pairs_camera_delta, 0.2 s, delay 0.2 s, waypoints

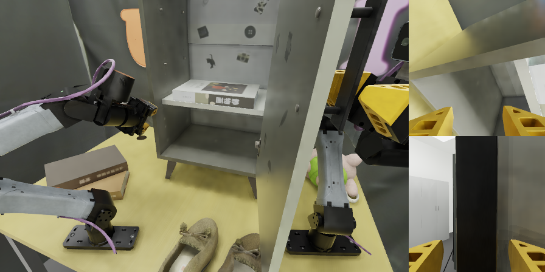R 161 -54 238, -90 -27 -35, -20 -46 86, 49. L -169 -55 653, 31 -3 95, 50 -84 -19, 37. Camera 561, 0 -89 -46

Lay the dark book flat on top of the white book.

R: position x=+0 y=+0 z=+0 rotation rx=-0.3 ry=+0.2 rz=-0.3 grip=+1 | L: position x=-50 y=+27 z=+14 rotation rx=-9.1 ry=-7.1 rz=+15.2 grip=+14
